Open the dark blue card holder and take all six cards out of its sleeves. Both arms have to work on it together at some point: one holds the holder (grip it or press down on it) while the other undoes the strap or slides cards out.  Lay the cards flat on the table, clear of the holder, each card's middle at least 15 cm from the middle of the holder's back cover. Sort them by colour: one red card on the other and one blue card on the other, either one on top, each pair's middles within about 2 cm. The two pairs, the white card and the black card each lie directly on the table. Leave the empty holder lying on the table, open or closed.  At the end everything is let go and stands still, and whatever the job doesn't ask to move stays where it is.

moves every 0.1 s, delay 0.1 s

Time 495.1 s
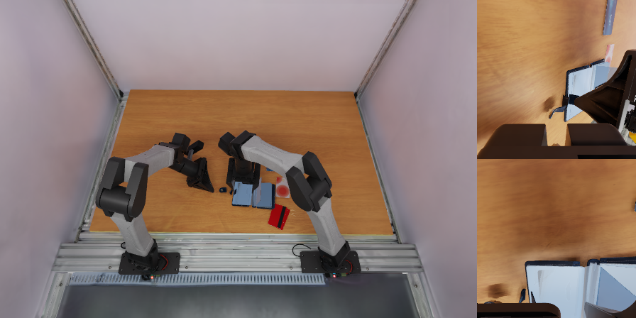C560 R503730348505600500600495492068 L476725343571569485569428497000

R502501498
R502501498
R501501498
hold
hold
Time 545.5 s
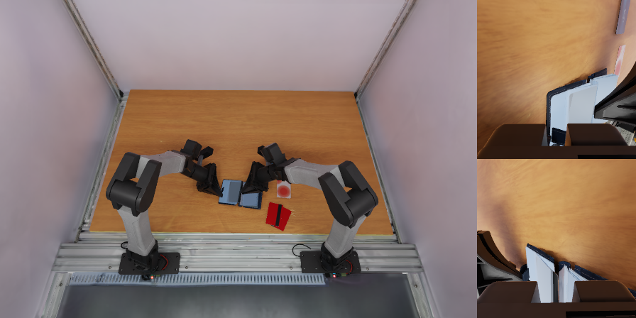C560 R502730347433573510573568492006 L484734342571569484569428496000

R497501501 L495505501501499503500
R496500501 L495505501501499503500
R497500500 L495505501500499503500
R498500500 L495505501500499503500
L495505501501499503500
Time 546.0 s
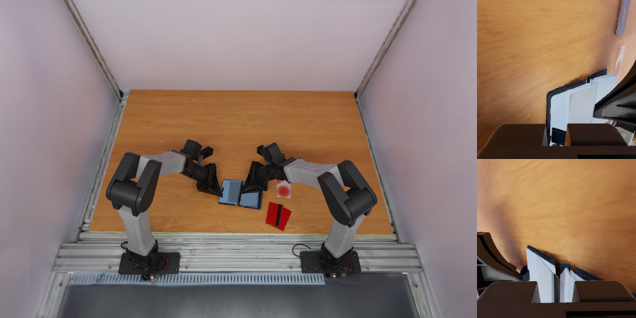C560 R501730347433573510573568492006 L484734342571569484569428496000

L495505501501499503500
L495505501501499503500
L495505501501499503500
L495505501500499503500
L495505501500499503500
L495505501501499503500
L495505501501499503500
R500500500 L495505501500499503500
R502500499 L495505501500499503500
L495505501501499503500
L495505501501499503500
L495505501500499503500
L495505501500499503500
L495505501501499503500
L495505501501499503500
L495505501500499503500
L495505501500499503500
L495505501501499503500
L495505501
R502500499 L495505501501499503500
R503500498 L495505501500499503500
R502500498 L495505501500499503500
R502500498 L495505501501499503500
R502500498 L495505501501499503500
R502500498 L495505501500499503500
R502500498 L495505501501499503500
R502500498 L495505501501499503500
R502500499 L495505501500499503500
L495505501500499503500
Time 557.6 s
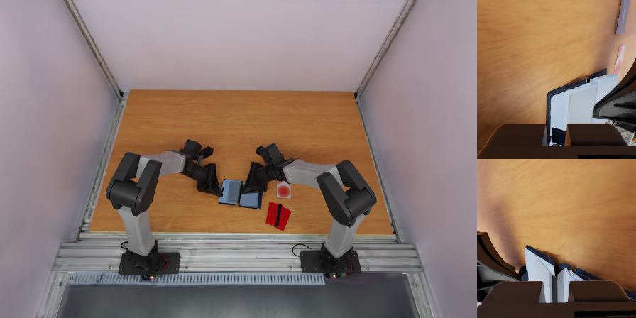C560 R501731347433574510573567491002 L484734342571569484569428496000

R501498500 L495505501501499503500
L495505501501499503500
L495505501500499503500
L495505501500499503500
L495505501501499503500
L495505501
L495505501501499503500
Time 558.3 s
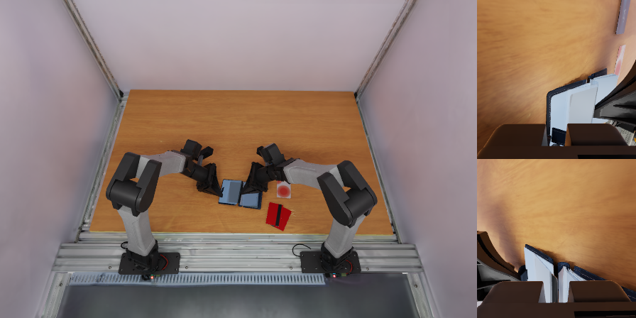C560 R501731347433574510573567491002 L484734342571569484569428496000

L495505501500499503500
L495505501500499503500
L495505501501499503500
L495505501501499503500
R500499501500500502499 L495505501500499503500
R501498501 L495505501501499503500
R501498500500500503499 L495505501501499503500
R501499500501501504499 L495505501501499503500
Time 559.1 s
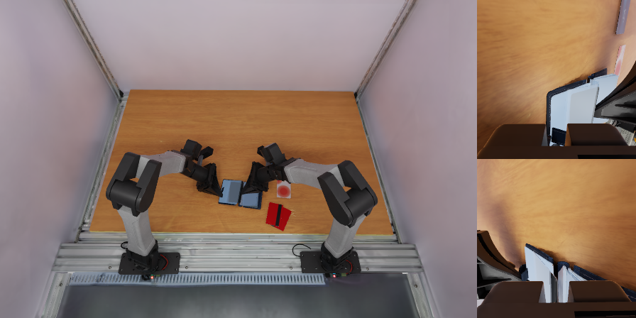C560 R502730347433573509573568491001 L484734342571569484569428496000

R501499499501500504499 L495505501501499503500
R501498499501500504499 L495505501500499503500
R500497500500500504499 L495505501500499503500
R500497500501500504499 L495505501501499503500
R500497500501500505499 L495505501501499503500
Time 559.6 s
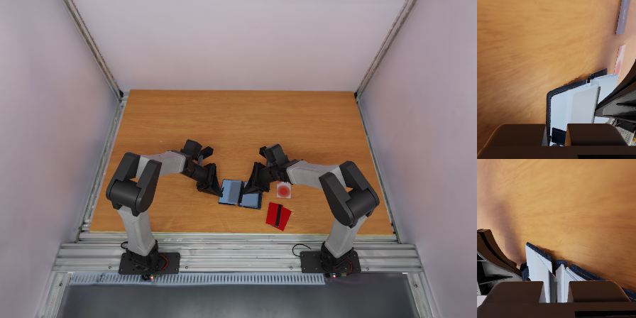C560 R503730347430570510570571492001 L484734342571569484569428496000

R501497499501500506499 L495505501
R501497499501500506499 L495505501
R502497499500500506499 L495505501500499503500
R501497499500500506499 L495505501
R501496499500500507499 L495505501501499503500
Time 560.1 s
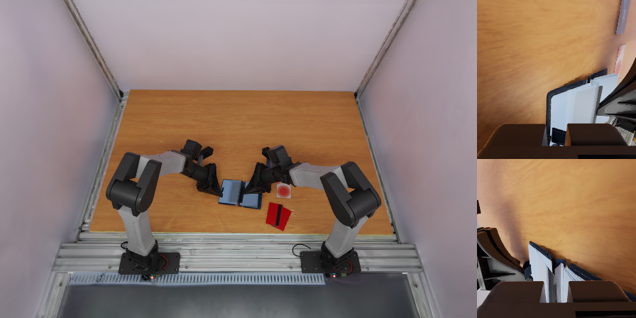C560 R504730347426566511566575493001 L484734342571569484569428496000

R501496498500500507499 L495505501501499503500
R502496498500501507500 L495505501500499503500
R502496498500501506500 L495505501501499503500
R502496498499501506500 L495505501501499503500
R502497498499501506500 L495505501501499503500
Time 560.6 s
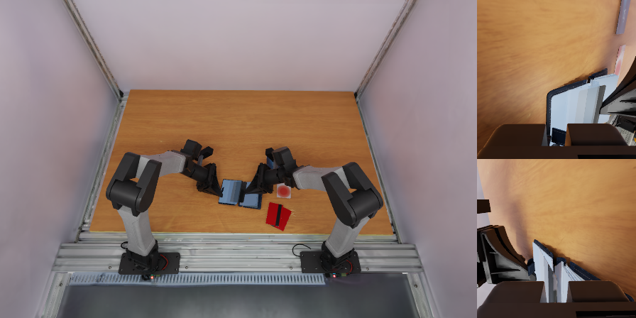C560 R505729347421560512560580495000 L484734342571569484569428496000

R502497498499500506500 L495505501
R502498498498500504500 L495505501501499503500
R501498499498501503500 L495505501500499503500
R499499499 L495505501500499503500
L495505501501499503500
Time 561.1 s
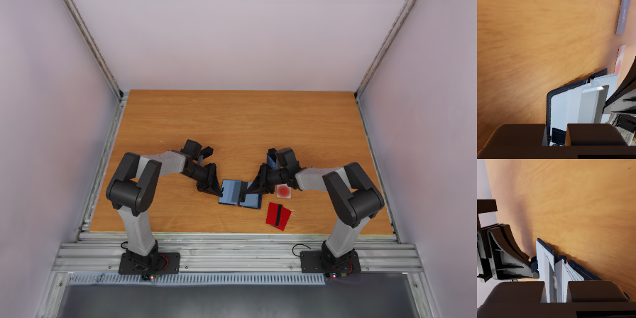C560 R506728346418556512556583495000 L484734342571569484569428496000

L495505501501499503500
L495505501501499503500
L495505501501499503500
L495505501500499503500
L495505501500499503500
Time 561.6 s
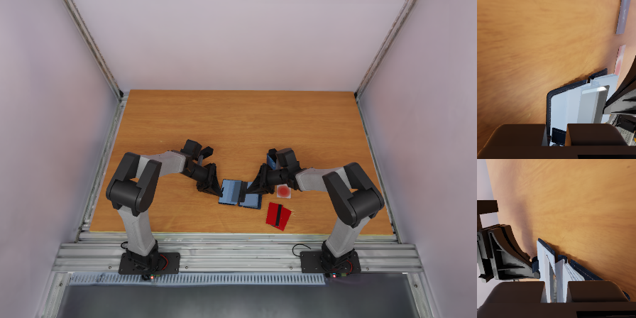C560 R506728346417555513555584494000 L484734342571569484569428496000

L495505501501499503500
L495505501501499503500
L495505501500499503500
R499501500 L495505501
R498501500 L495505501501499503500
R497502500500499500514 L495505501501499503500
R496503501500500500509 L495505501
R495503501500500499507 L495505501501499503500
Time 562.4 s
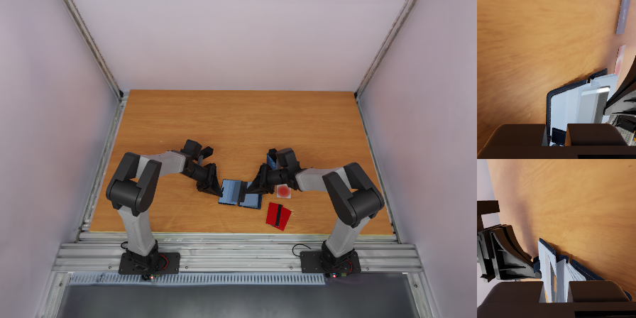C560 R506727347417554513553584494007 L484734342571569484569428496000

R495506501 L495505501501499503500
R494507501 L495505501501499503500
R494507502 L495505501500499503500
R495507503 L495505501501499503500
R496507504 L495505501501499503500
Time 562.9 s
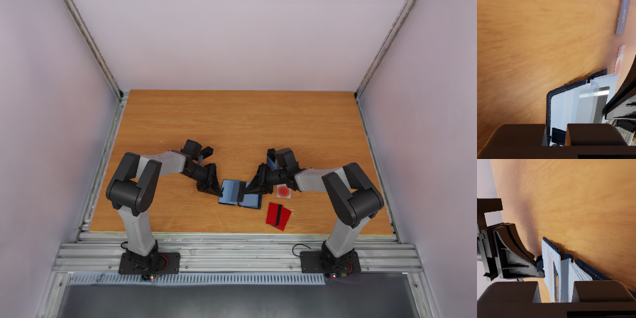C560 R504727346416553512553585494006 L484734342571569484569428496000

R497507504 L495505501500499503500
R497508504 L495505501501499503500
R497506505 L495505501501499503500
R498503505 L495505501501499503500
R498502505 L495505501500499503500
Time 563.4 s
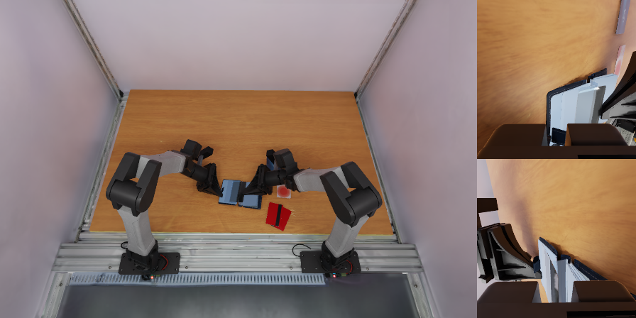C560 R504728346417554512554584493006 L484734342571569484569428496000

R499501504 L495505501501499503500
R500501504 L495505501501499503500
R500500503 L495505501501499503500
R500500503 L495505501501499503500
L495505501501499503500
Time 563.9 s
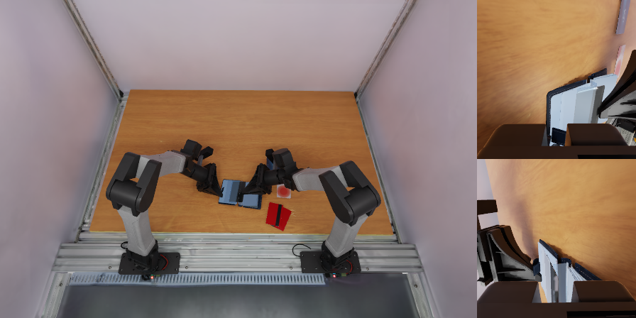C560 R503729347417555512554584493006 L484734342571569484569428496000

L495505501501499503500
L495505501501499503500
L495505501500499503500
R501500500500500501494 L495505501500499503500
R501500500500500501494 L495505501501499503500
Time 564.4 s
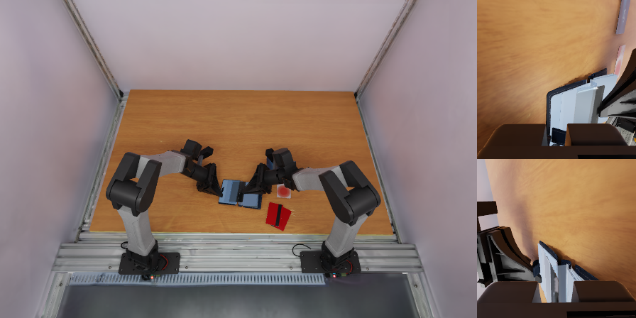C560 R503729347418555513555583493003 L484734342571569484569428496000

L495505501501499503500
L495505501501499503500
R500499498 L495505501500499503500
R500499498 L495505501501499503500
R500500498 L495505501501499503500
R500500498 L495505501501499503500
R501500497 L495505501501499503500
R501500497 L495505501501499503500
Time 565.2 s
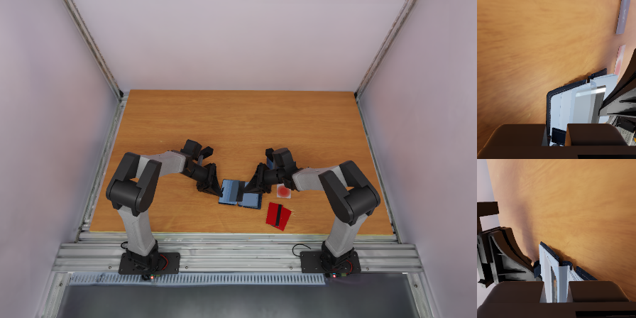C560 R503729347417554513554584494001 L484734342571569484569428496000

R501501497 L495505501501499503500
R501501497 L495505501501499503500
R501501497 L495505501500499503500
R501501497 L495505501500499503500
R501501497 L495505501501499503500
R501501497 L495505501501499503500
R501501497 L495505501501499503500
R500501497 L495505501501499503500
R500500498 L495505501501499503500
L495505501501499503500
L495505501501499503500
R500500499500500500514 L495505501501499503500
R500500499500500500508 L495505501501499503500
R500500500500500500506 L495505501501499503500
R502502501 L495505501501499503500
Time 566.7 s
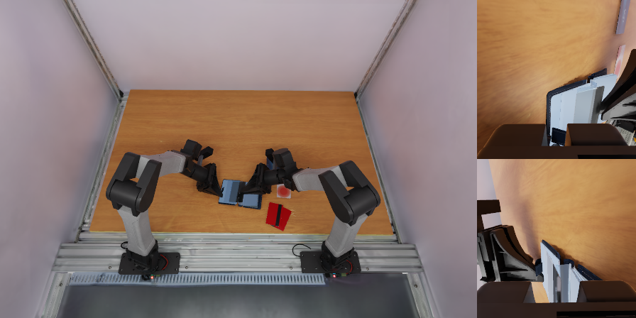C560 R503728347416553512553585494008 L484734342571569484569428496000

R501501502 L495505501501499503500
L495505501501499503500
L495505501501499503500
L495505501501499503500
L495505501501499503500
R499500502 L495505501501499503500
R498500502 L495505501501499503500
R497501503 L495505501501499503500
R496501503 L495505501501499503500
R495501504 L495505501501499503500
R494501504 L495505501501499503500
R494501504 L495505501501499503500
R495501504 L495505501501499503500
R495501504 L495505501501499503500
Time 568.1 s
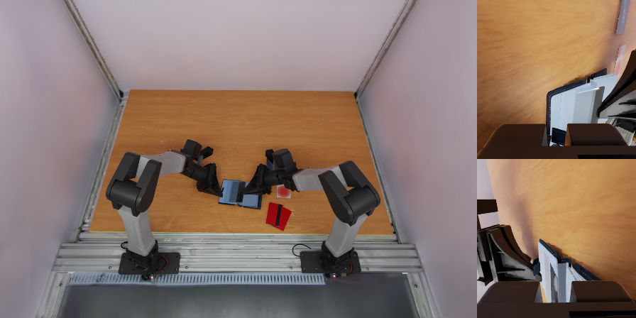C560 R503729346417554512554584493004 L484734342571569484569428496000

R495501504 L495505501501499503500
R495501504 L495505501501499503500
R495500503 L495505501501499503500
R496500503 L495505501501499503500
R498500503 L495505501501499503500
R499499503 L495505501501499503500
R500499502 L495505501501499503500
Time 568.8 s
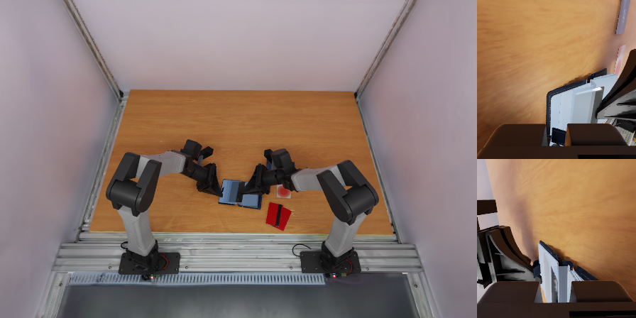C560 R502729347417555512554584493004 L484734342571569484569428496000

R500499502 L495505501501499503500
L495505501501499503500
R500499501501500500496 L495505501501499503500
L495505501501499503500
L495505501501499503500
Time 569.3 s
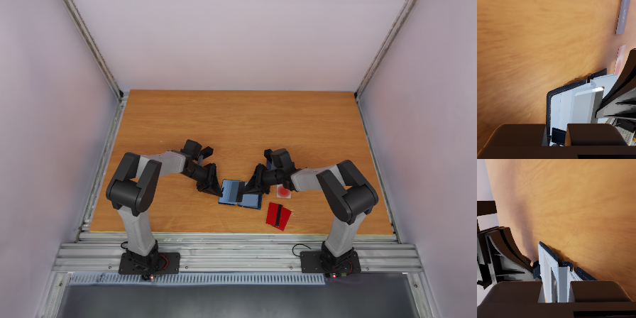C560 R502729347417555512554584493002 L484734342571569484569428496000

L495505501501499503500
L495505501501499503500
L495505501500499503500
L495505501501499503500
L495505501501499503500
L495505501501499503500
R502498501 L495505501501499503500
R504497500 L495505501501499503500
R505496500501500501498 L495505501500499503500
R506495499 L495505501501499503500
R509494498500500502498 L495505501501499503500
R512493498 L495505501501499503500
R514492497500500503498 L495505501501499503500
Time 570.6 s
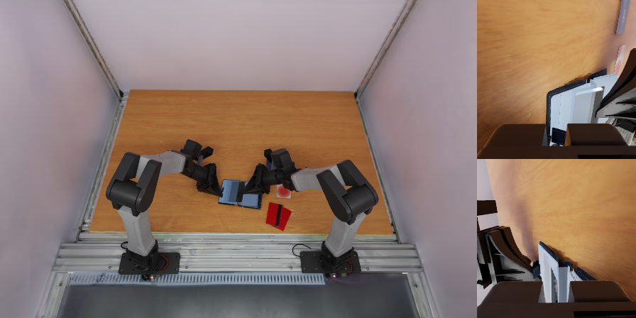C560 R502729347417554513554584494002 L484734342571569484569428496000

R515492495500500503499 L495505501501499503500
R513494493 L495505501501499503500
R513495491499499503499 L495505501501499503500
R513495489498499503499 L495505501501499503500
R512495489498499503499 L495505501501499503500
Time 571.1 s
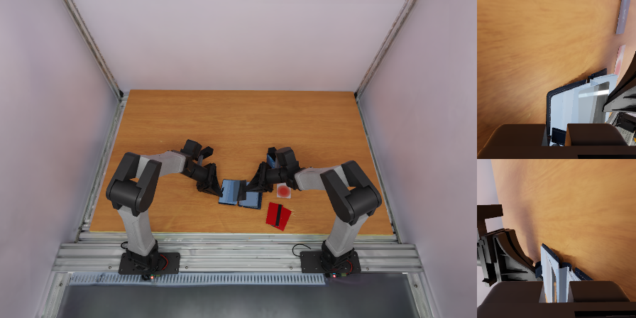C560 R505728349416553514552585495001 L484734342571569484569428496000

R512494489498499503499 L495505501501499503500
R513494489498499503499 L495505501501499503500
R512494488498499503499 L495505501501499503500
R509496487498498502499 L495505501501499503500
R507497487497498502499 L495505501501499503500
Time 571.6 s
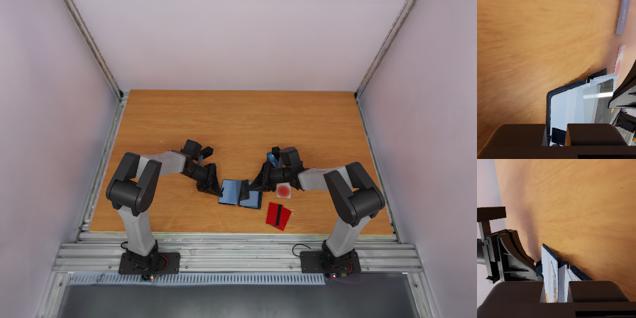C560 R508727349416551516551586496001 L484734342571569484569428496000

R506497487497498502500 L495505501501499503500
R506497487496498502500 L495505501501499503500
R506497486496498502500 L495505501501499503500
R504498488497498502500 L495505501500499503500
R502499491498498501500 L495505501501499503500
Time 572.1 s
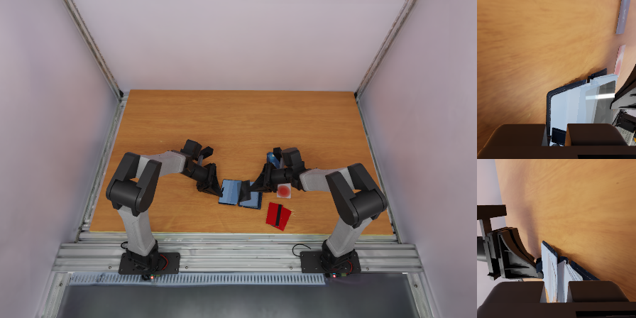C560 R509726348415551515551586495000 L484734342571569484569428496000

R501500494 L495505501501499503500
R501500497 L495505501501499503500
L495505501501499503500
L495505501501499503500
L495505501501499503500
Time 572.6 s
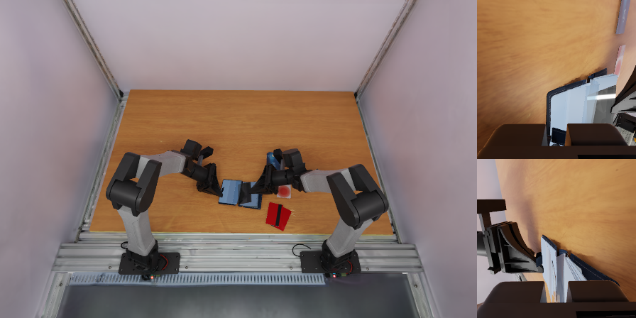C560 R509726346415550513550586495000 L484734342571569484569428496000

L495505501501499503500
R502499500 L495505501501499503500
R505498500500500501500 L495505501501499503500
R507497500 L495505501501499503500
R507497500501500502500 L495505501501499503500
R511495500 L495505501500499503500
R514493500 L495505501501499503500
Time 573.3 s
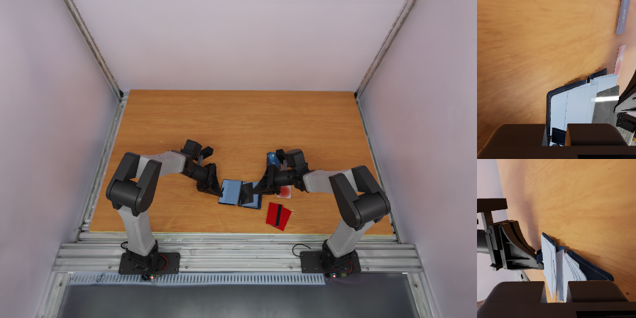C560 R512725345414549512549587494000 L484734342571569484569428496000

R518491500501500499500 L495505501501499503500
R519491500 L495505501501499503500
R523490501504499498500 L495505501501499503500
R526491502505499498500 L495505501501499503500
R533493504507499499500 L495505501501499503500
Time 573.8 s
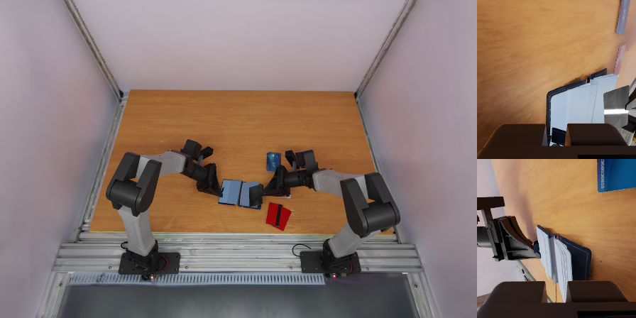C560 R521722342415552510550586488000 L484734342571569484569428496000

R537494506509498499500 L495505501501499503500
R529496509510497499500 L495505501501499503500
R529496512513496499500 L495505501501499503500
R532494513513495501500 L495505501501499503500
R528495513512496501500 L495505501501499503500
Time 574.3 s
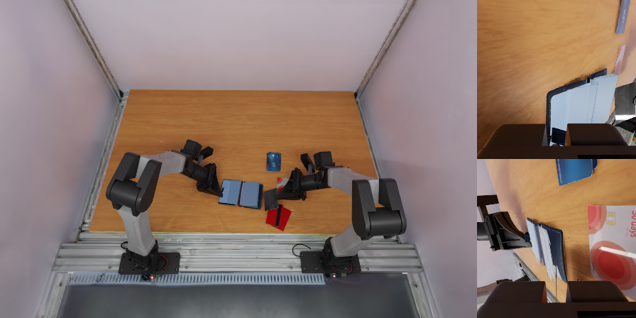C560 R535721338416553509551584484000 L484734342571569484569428496000

R530500513512495500500 L495505501501499503500
R535502510510495500500 L495505501500499503500
R530504511510496499500 L495505501501499503500
R533508512512495499500 L495505501501499503500
R537508510510495498500 L495505501501499503500
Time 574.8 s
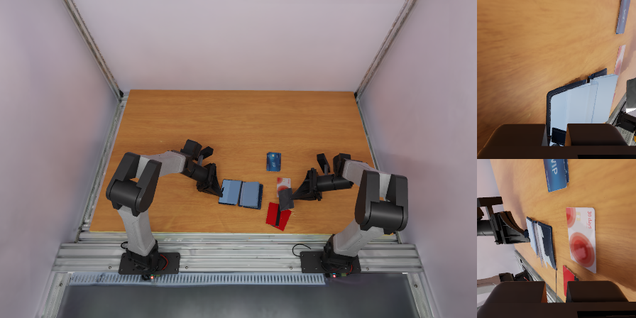C560 R547720337414551510549586487000 L484734342571569484569428496000

R533510511510496498500 L495505501501499503500
R535515510511495496500 L495505501501499503500
R536516507508494496500 L495505501501499503500
R535518506507494496500 L495505501501499503500
R529523506507494495500 L495505501501499503500
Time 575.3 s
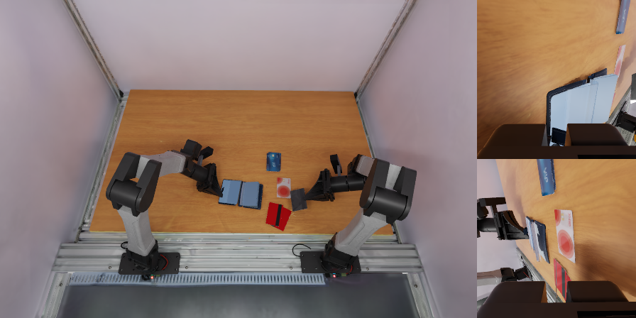C560 R559720337413547511546588489000 L484734342571569484569428496000

R523524505506494495500 L495505501501499503500
R520523504504495495500 L495505501501499503500
R517520504503496496500 L495505501501499503500
R515518504502496496500 L495505501501499503500
R514516505501497496500 L495505501501499503500
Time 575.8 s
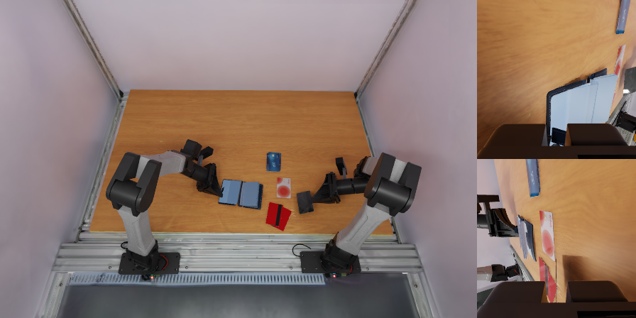C560 R566726337413548511548588495000 L484734342571569484569428496000

R513514505501497496500 L495505501501499503500
R511514506501497496500 L495505501501499503500
R509516506500497497500 L495505501501499503500
R508517506500498497500 L495505501501499503500
R508516505500498497500 L495505501501499503500
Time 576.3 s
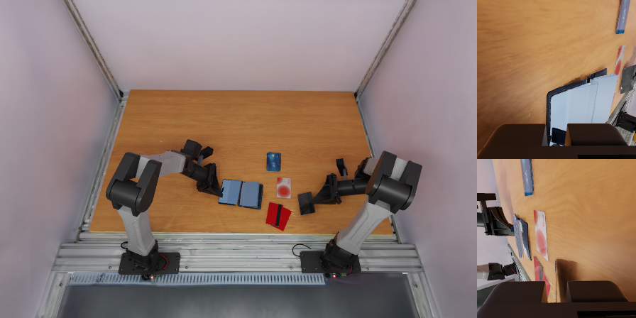C560 R567729337413548510548588496000 L484734342571569484569428496000

R508513506501498496500 L495505501501499503500
R507512505501498496500 L495505501501499503500
R507512505501498496500 L495505501501499503500
R507511505500498497500 L495505501501499503500
R507511504500498497500 L495505501501499503500
R507510504500498497500 L495505501500499503500
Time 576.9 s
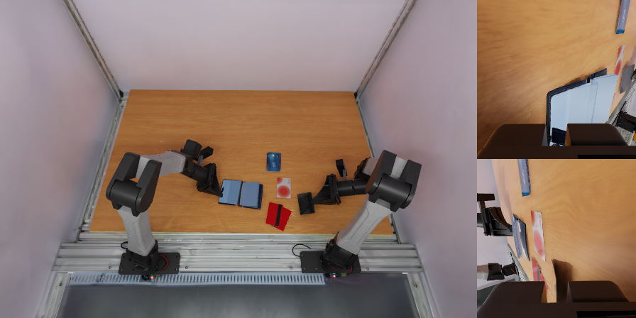C560 R567730337413548510548588495000 L484734342571569484569428496000

R505507503501498497500 L495505501501499503500
R504504502 L495505501501499503500
R502502500 L495505501501499503500
L495505501501499503500
L495505501501499503500
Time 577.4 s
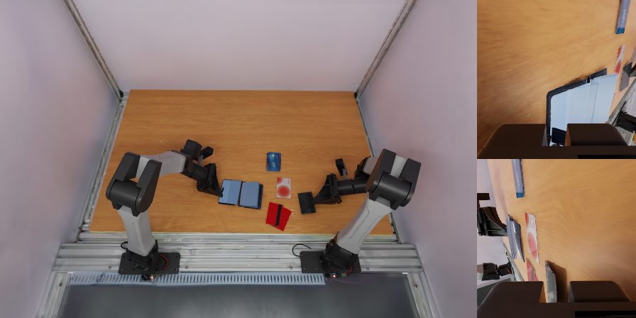C560 R569732338414550509550587497001 L484734342571569484569428496000

L495505501501499503500
R500501499499500500514 L495507500501501504500
R500500500499500500508 L496508499501503504500
R500500500500500500507 L498502500501503502500
L501496501501503500500
R503497500 L501482501
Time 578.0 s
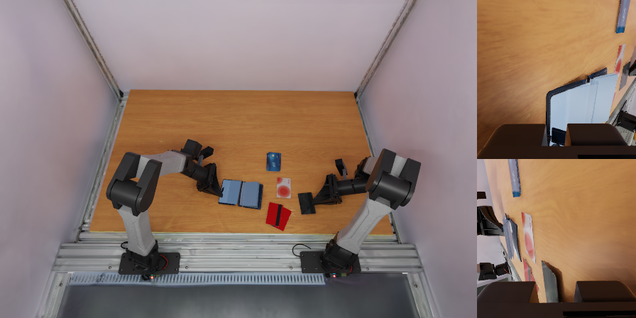C560 R569733338414551508551586497008 L484734342570569483569428495000

R507496500 L501472502
R508496500 L503469505504502497500
R508491499 L507469512507501494500
R507485499 L509469515509501492500
R505487500 L510469514508501492500
